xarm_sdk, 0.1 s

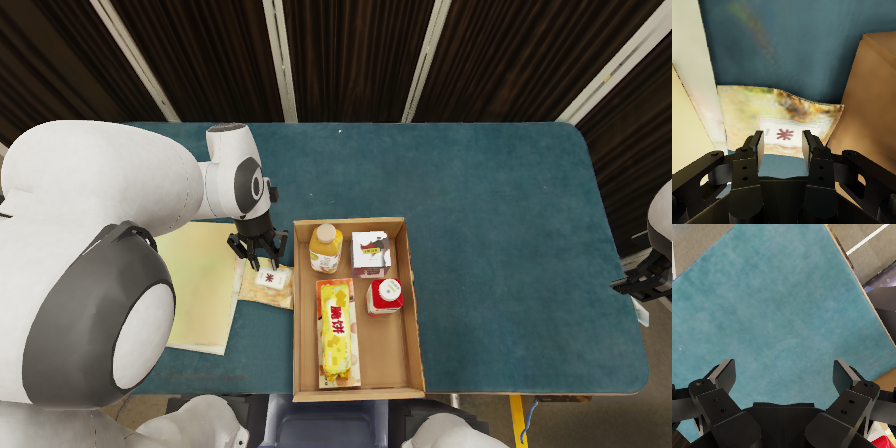R 332 -458 321, 0 0 -100, -85 53 0, 85. L 357 166 53, -52 -14 -84, 10 -99 10, 35. Camera 154 -7 870, 36 2 -93, 7 -100 1
right.set_servo_cartesian([331.8, -458.1, 321.0, -179.9, -0.1, -122.0])
right.set_gripper_position(848)
left.set_servo_cartesian([356.8, 166.5, 52.9, 173.4, 32.2, 2.4])
left.set_gripper_position(353)

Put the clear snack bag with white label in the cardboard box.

right.set_servo_cartesian([331.7, -458.0, 321.0, -179.9, -0.1, -122.0])
right.set_gripper_position(850)
left.set_servo_cartesian([349.7, 187.2, 69.8, 167.6, 22.1, 2.8])
left.set_gripper_position(442)
